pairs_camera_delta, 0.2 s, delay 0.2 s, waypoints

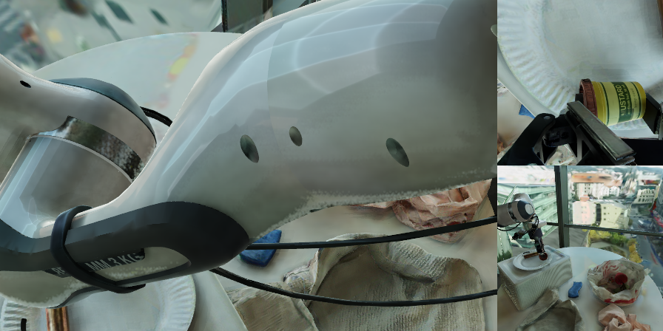R -172 106 788, 15 51 85, -99 0 17, 59. Camera 846, 0 -67 -74

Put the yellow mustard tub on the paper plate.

position x=-1 y=+6 z=-4 rotation rx=-2.0 ry=-0.3 rz=+0.9 grip=+13
